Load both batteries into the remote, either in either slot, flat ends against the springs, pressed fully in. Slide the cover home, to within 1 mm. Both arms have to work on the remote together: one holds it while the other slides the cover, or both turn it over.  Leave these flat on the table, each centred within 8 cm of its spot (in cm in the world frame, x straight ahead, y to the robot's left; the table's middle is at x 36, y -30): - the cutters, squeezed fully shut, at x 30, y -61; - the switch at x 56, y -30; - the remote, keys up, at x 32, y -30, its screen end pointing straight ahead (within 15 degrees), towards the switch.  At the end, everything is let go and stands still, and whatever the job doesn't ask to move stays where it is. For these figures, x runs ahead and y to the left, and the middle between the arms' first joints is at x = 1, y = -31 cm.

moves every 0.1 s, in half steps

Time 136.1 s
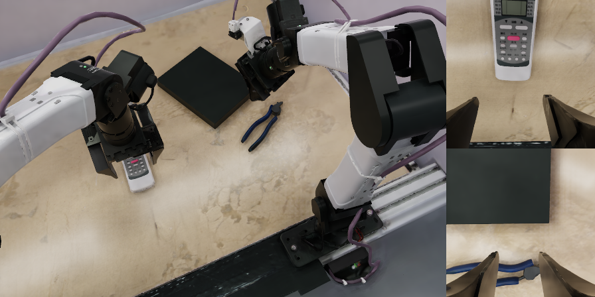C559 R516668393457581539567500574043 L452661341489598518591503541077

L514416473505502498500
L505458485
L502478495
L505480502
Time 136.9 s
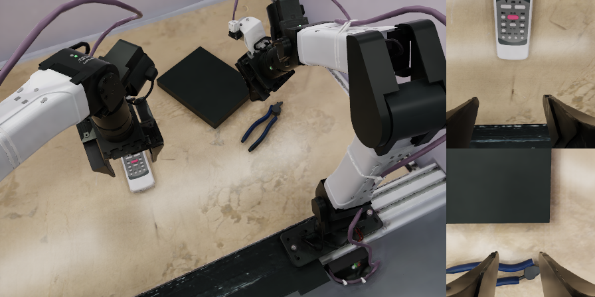C559 R516668393457582539567500574043 L453654338489598519591502541077

L502490505
L499494502
hold
hold
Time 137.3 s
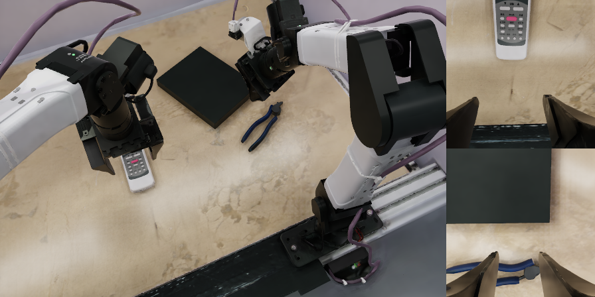C559 R516668393457582539567500574043 L453653339489597520591502541077

hold
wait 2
R498522505
R498548510
R497560512
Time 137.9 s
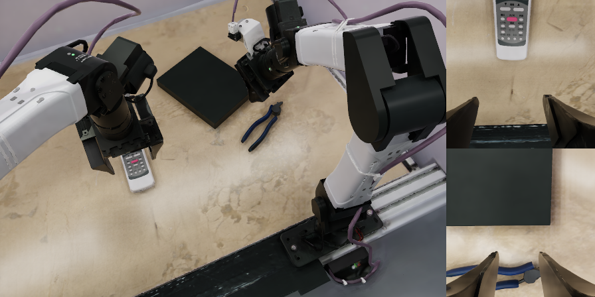C559 R516671394457582537567501574043 L453653339489597520591502541077

R498564510
R496548509
R492532514507502503500
R484516521507502503500
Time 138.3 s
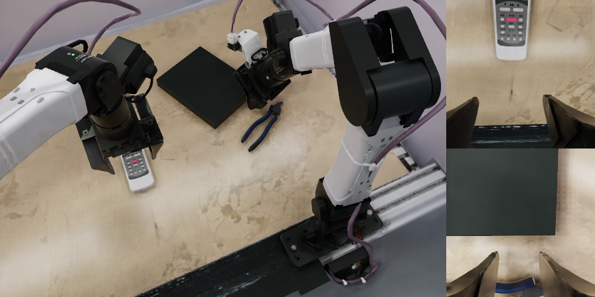C559 R515678395457582537567501574043 L453653339489597520591502541077

R480510524505502502500
R475506526
R469498534
R468488547509494500500
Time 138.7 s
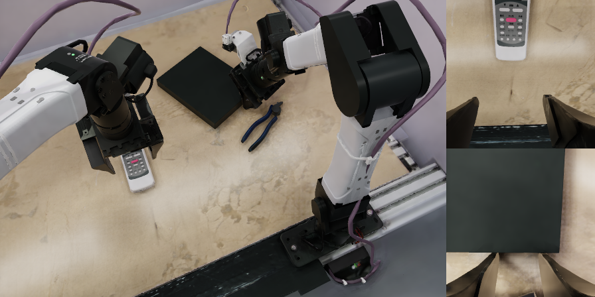C559 R512680397456582536566502575043 L453653339489597521591502541077

R468492547510486498500
R458494554513474495500
R446496557517462492500
R431496561519454493500
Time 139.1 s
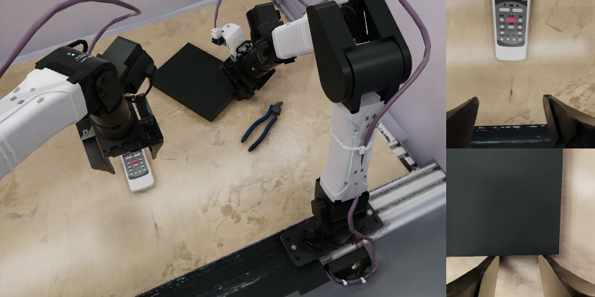C559 R507680405455582534558498581043 L453653339489597521591502541077

R420496561518452495500
R435498543513460495500
R433498536512460497500
R431500532511460496500
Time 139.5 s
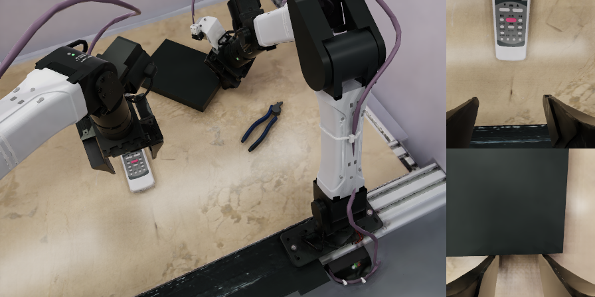C559 R497680414451581531542491590043 L453653339489597521591502541077

R440500526508466497500
R427500526510462498500
R421502519510460498500
R434500516508464497500
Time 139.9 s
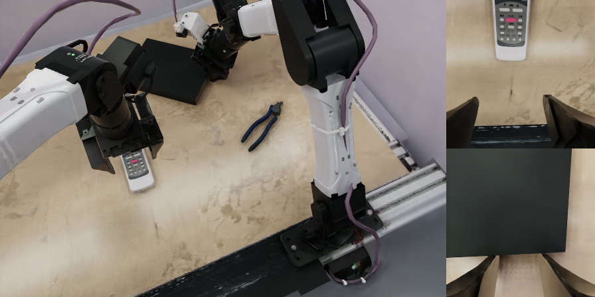C559 R487679421447580528527485595043 L453653339489597521591502541077

R422502513510462498500
R418502507508458497500
R430502506507464499500
R420502503507462499500
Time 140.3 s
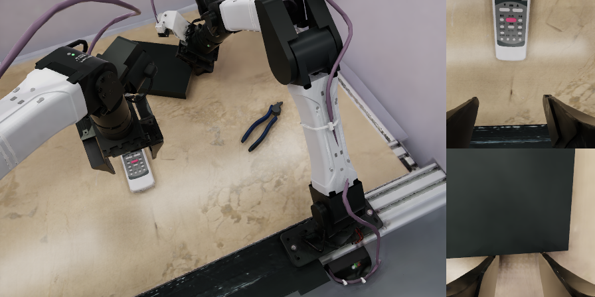C559 R477679425444580523511480597043 L453653339489597521591502541077

R416504497507460499500
R428502499506466501500
R418502492506462501500
R414504486506458501500
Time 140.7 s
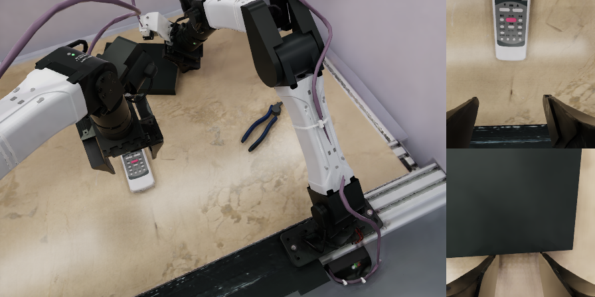C559 R466679428442579518497475597043 L453653339489597521591502541077

R407504487506456501500
R401504482504454502500
R431506473499464502500
R460510471496476500500
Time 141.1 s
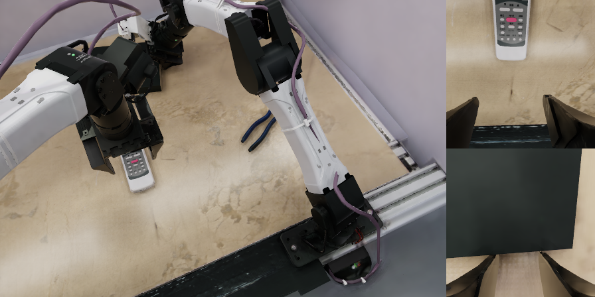C559 R453678429438578512481470594043 L453653339489597521591502541077

R501492470494486499500
R525472478494492499500
R538452473494494499500
R546432466494494499500
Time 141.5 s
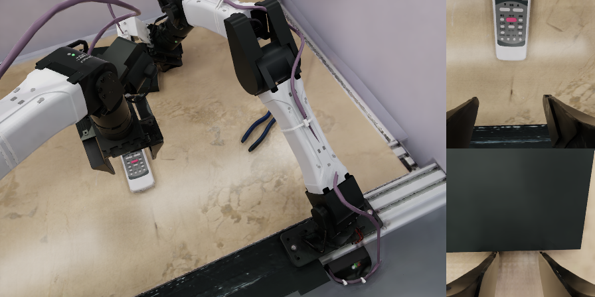C559 R454678427438579507476473593043 L453653339489597520591502541077

R554406458
R553382456
R549368450
R547370444503498503500
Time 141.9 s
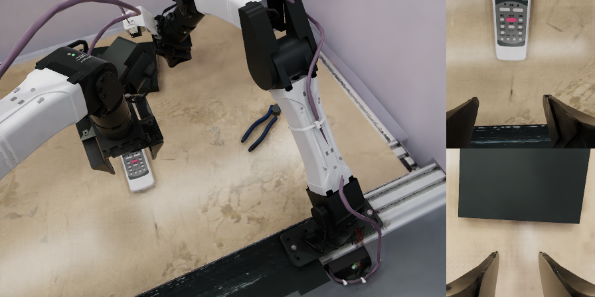C559 R460666421439579506476474593043 L453653339489597520591502541077

R535406456
R526446470
R520478480
R518496484
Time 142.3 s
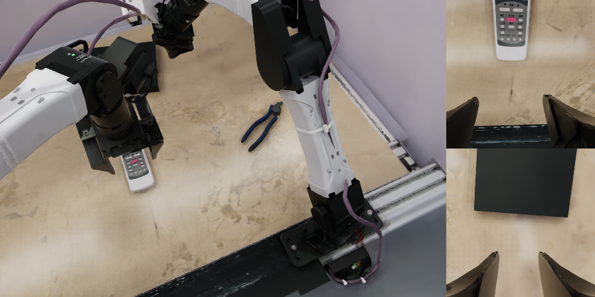C559 R462657419438578507476472593043 L453653339489597520591502541077

R516494488
R516492489
R513488490
R507482494
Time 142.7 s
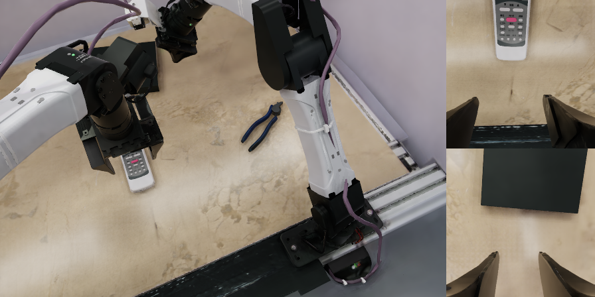C559 R464659417439579505475475594043 L453653339489597520591502541077

R501476498
R497480501505498504500
R497492501
hold
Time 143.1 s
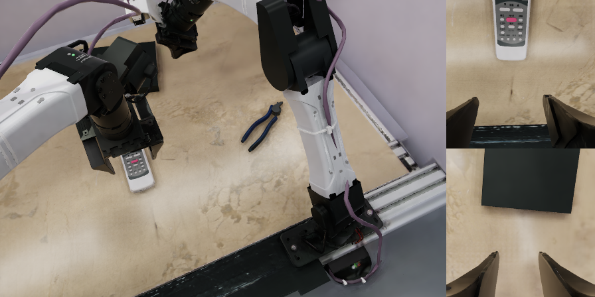C559 R464655417438578506475473593043 L453653339489597520591502541077

R499508502
R498506504
R498504504
R498504504
R498504504
R498504504
R498504504
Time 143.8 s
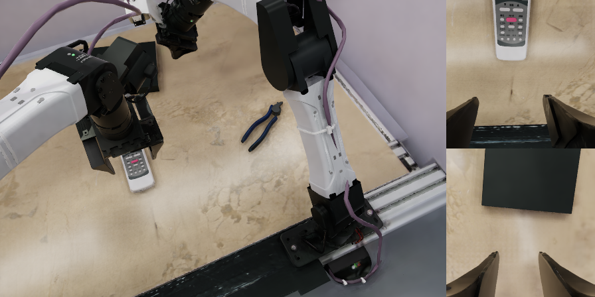C559 R464656417438578506475473593043 L453653339489597520591502541077

R499504502
R499504502
R500504500
R500504500
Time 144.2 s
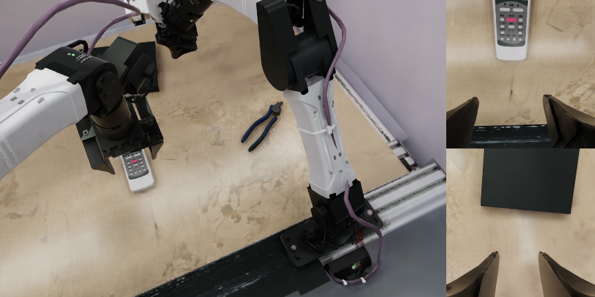C559 R464656417438578506475473593043 L453653339489597520591502541077

R500504500
R500506500
R500504500
R500504500
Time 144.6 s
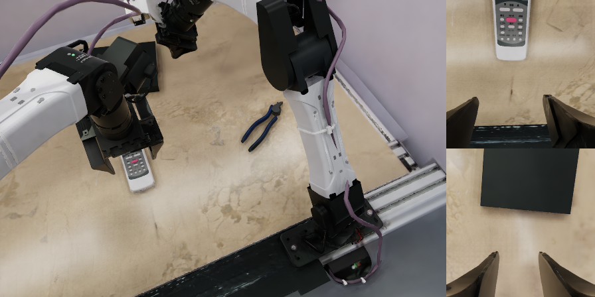C559 R464656417438578506475473593043 L453653339489597520591502541077

R500504500
R500504500
R500504500
R500504500
